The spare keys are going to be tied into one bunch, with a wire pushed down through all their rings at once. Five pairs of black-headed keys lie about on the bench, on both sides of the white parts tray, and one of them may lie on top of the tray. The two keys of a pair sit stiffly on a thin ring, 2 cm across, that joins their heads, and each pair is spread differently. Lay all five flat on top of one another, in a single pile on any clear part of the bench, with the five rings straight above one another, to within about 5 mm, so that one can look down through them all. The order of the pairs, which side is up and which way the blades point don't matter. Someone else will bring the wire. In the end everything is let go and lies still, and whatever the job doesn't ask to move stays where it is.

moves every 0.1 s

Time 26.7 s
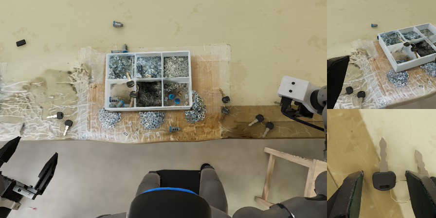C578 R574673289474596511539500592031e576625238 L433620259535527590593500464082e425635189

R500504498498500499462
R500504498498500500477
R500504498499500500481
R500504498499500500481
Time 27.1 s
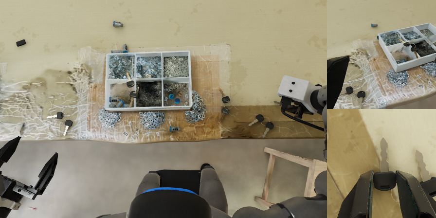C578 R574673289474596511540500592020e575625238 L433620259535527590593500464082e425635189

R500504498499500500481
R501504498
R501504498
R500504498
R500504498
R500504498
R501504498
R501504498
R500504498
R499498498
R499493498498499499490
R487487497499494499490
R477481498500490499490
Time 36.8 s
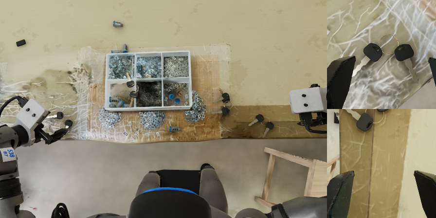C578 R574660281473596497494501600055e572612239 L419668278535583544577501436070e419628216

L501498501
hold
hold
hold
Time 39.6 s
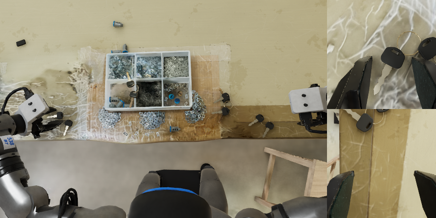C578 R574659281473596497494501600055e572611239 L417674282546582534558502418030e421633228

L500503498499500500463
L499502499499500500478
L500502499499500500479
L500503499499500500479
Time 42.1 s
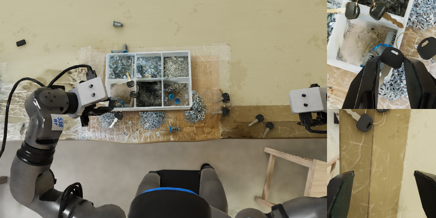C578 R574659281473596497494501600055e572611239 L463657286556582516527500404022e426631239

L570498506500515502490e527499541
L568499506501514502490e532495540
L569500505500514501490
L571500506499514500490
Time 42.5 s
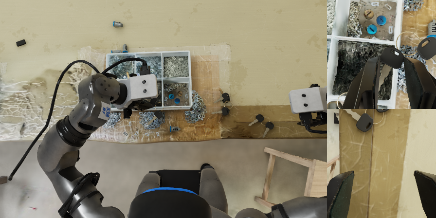C578 R574659281473596497494501600055e572611239 L490657287557582503506500400022e439631254

L568498509501513500490
L568497511502513501490
L562498511503512501490
L557500511503511500490
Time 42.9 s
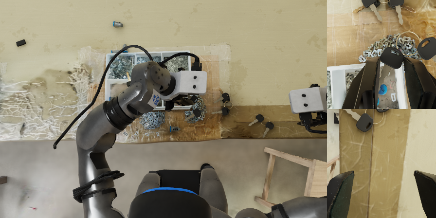C578 R574659281473596497494501600055e572611239 L514659288556582492489499401022e458630263

L542508510502508500490
L531513509502506500490
L516512507503504500490
L509509504503503499490
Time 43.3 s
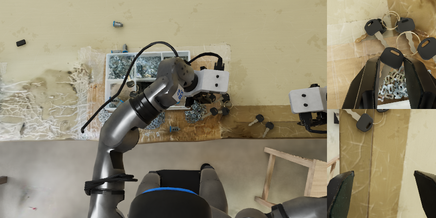C578 R574659281473596497494501600055e572611239 L524665290556582488483498402022e469631263

L504502502503502499490
L504496501503502500490
L504493501503502500490
L504493500503502500490
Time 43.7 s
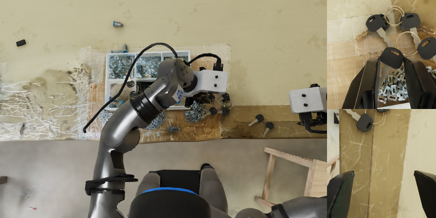C578 R574659281473596497494501600055e572611239 L524667291556582489483498401022e469632263

L504492500503502499490
L504492500503502499490
L503493500
L502495500
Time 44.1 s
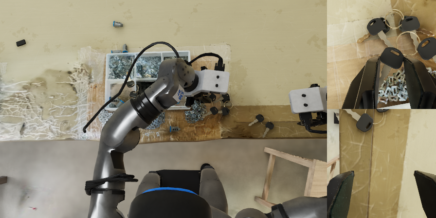C578 R574659281473596497494501600055e572611239 L525666291556582490482500402022e470632263

L502497500
L501498500
hold
hold
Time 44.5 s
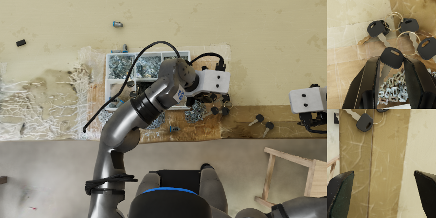C578 R574659281473596497494501600055e572611239 L525665291556582490481501402021e470632263

hold
L506503501
L513506502
L516509503
L512509505
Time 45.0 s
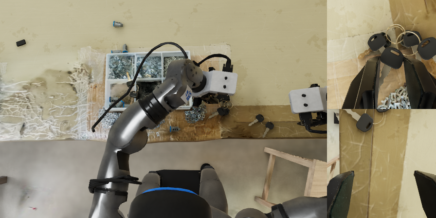C578 R574659281473596497494501600055e572611239 L530667291557582489480501402021e474632263

L509509505
L505506504
L504506503
L503507503
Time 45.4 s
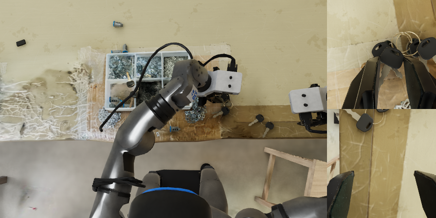C578 R574659281473596497494501600055e572611239 L533668291557582489481500402021e478632262

L504508502
L502506502
L501506502
L499507502
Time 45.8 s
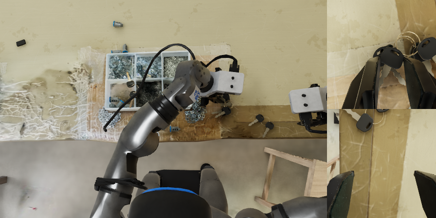C578 R574659281473596497494501600055e572611239 L534670292557582490481501402021e480632261

L499507501
L498506500
L498506500
L498505500
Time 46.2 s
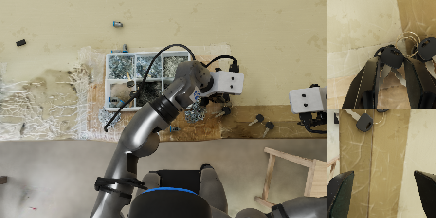C578 R574659281473596497494501600055e572611239 L534671292557581490481501402021e480632261

L498504500
L498504500
L498504500
L498503500
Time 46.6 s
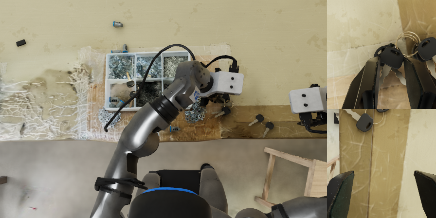C578 R574659281473596497494501600055e572611239 L534671292557582490481501402021e480633261

L499502500
hold
hold
hold
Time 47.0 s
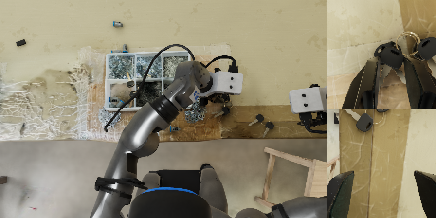C578 R574659281473596497494501600055e572611239 L534672292556582490481501402021e480633261

L500500499500499500514
L500500499500499500508
L501500499500500500505
hold
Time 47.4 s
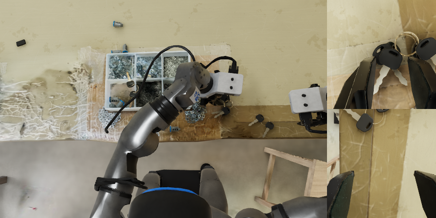C578 R574659281473596497494501600055e572611239 L534672292556582490482501402029e480633261

hold
hold
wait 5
L499494500
L498489500
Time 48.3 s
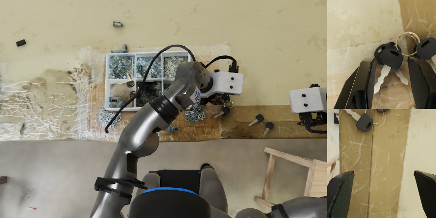C578 R574659281473596497494501600055e572611239 L534671292556583491482501402029e479632261

L489482500500499501500
L481478501500497502500
L469473500500495504525
L461470498500495505525
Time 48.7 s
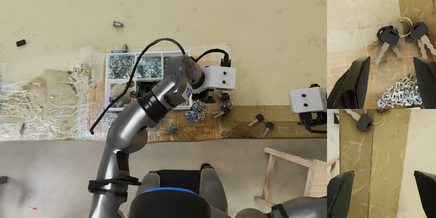C578 R574659281473596497494501600055e572611239 L525662293553585494486502401046e472628263

L449477497500493506514
L443484496499493507500
L440493496499493508500
L439499496499493508500
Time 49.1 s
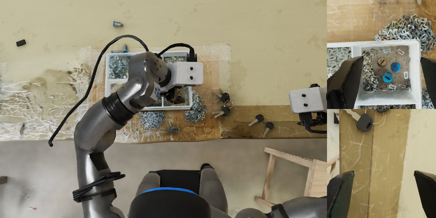C578 R574659281473596497494501600055e572611239 L503657294545589500496502400054e456624262

L438501497499492508500
L437502498499492508500e461488482
L442503499499493508500e467487481
L447504498498494506500
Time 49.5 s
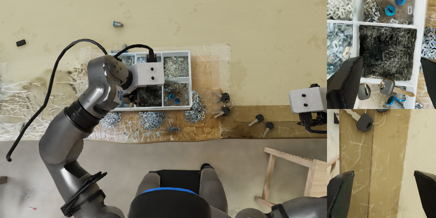C578 R574659281473596497494501600055e572611239 L480657293535594504507502400054e442621256

L458505498498495505500
L463503500499495504500
L474503501499497503500
L480502502500497502500
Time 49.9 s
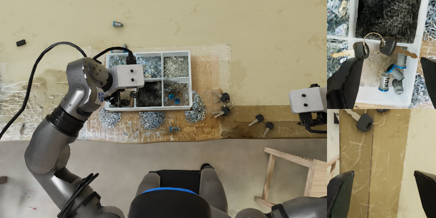C578 R574659281473596497494501600055e572611239 L469658292530595503510500400054e437620252

L488502502e497494496
L492501502e498494497
L497501501
L498502502
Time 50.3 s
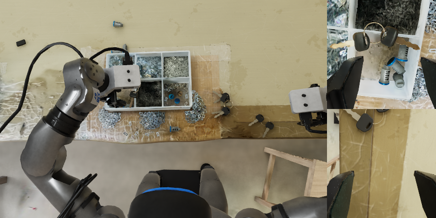C578 R574659281473596497494501600055e572611239 L467658292529596504511501401054e436618251

L498500502
L498500502
hold
hold
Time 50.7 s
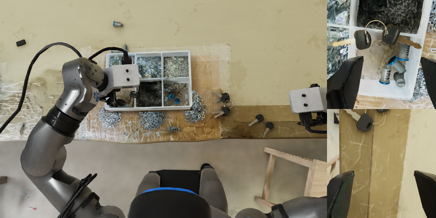C578 R574659281473596497494501600055e572611239 L466658293529596504512500401054e436618251

hold
hold
hold
hold
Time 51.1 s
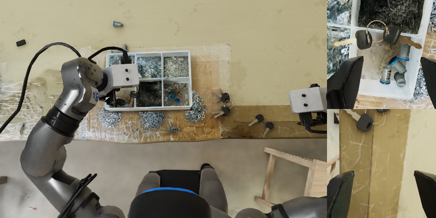C578 R574659281473596497494501600055e572611239 L466658293529595504512501401054e436619251

L507503501500500500473
L513506501500500500473
L515507501499499500485
L513507500
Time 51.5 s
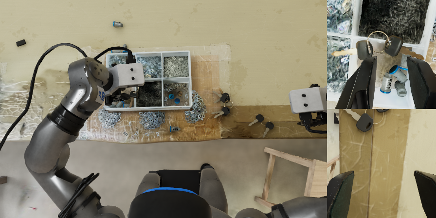C578 R574659281473596497494501600055e572611239 L470660294530595505514500401028e438619252

L511506500
L508505499
L507505499e503496501
L506506499e502496501
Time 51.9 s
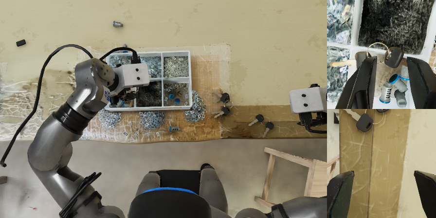C578 R574659281473596497494501600055e572611239 L472662294530595505515501401028e439619253

L504508498
L502508498
L502507498
L501506498
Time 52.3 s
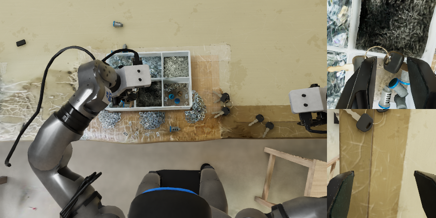C578 R574659281473596497494501600055e572611239 L472664294530595505515500401028e439619253

L501504499
L501502499
L501502499
L501502498
L501502498
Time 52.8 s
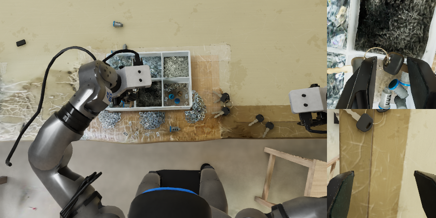C578 R574659281473596497494501600055e572611239 L473664294530595505514500401028e439619253

L501501499
hold
hold
L501501499500500501472
L501501499500500501472
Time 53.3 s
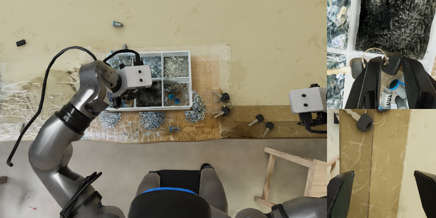C578 R574659281473596497494501600055e572611239 L473664294529595505514501401019e439619253

L500501499500500500482
L500501499500501500482
L500501499500501500482
hold
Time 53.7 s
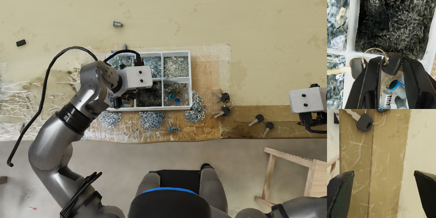C578 R574659281473596497494501600055e572611239 L473664294529595505513501401019e439619253

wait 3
L501496499
L501491499
L513486498499502500490
L524482499501504500490
L538483497501505500490
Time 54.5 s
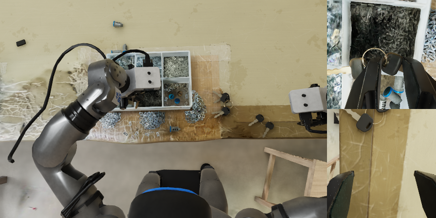C578 R574659281473596497494501600055e572611239 L479661292528596501508499400019e443617255

L545486496502505499490
L556488494502507498490
L559490495502507498490
L562491495502508498490
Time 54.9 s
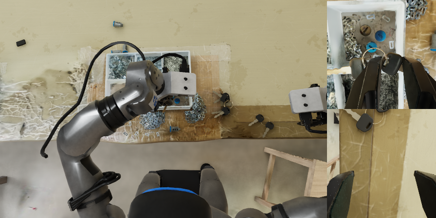C578 R574659281473596497494501600055e572611239 L500659288528596497495498400019e456616260

L561492496502507498490
L555500497502506498490
L548507499503505498490
L538509502503503499490
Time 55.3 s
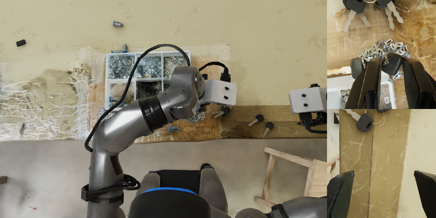C578 R574659281473596497494501600055e572611239 L520662284529596493484498401019e473617261

L531508504503502499490
L520505506503500499490
L512503506503500499490
L505501507
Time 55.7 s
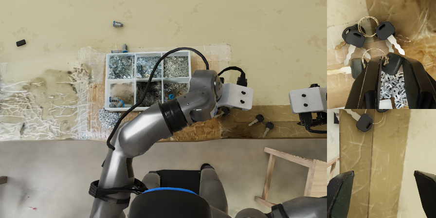C578 R574659281473596497494501600055e572611239 L528665283530595492480498402019e481620260

L502499506
L499497506
L498497505
L498497505
L499497505
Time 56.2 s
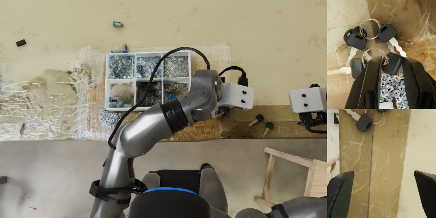C578 R574659281473596497494501600055e572611239 L528665283530595493480499402019e481620260

L499498505
L499498504
hold
hold
